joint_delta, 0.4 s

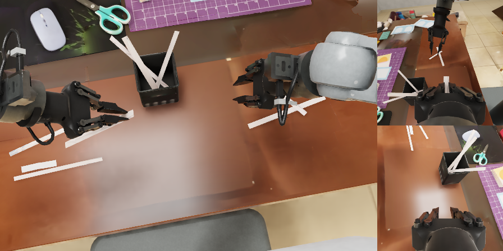R joints 58 32 -120 113 57 -20 -17, 449 -168 145, 27 38 -88, 96 -18 21, 30. L joints 119 45 -62 -108 -68 -3 31, 403 55 242, 1 -72 -69, -100 4 -6, 12. Camera 113 -11 1061, 29 -5 -95, -17 -99 0

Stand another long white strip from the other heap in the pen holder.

R505543484486472477464501 L507502452498403539421488
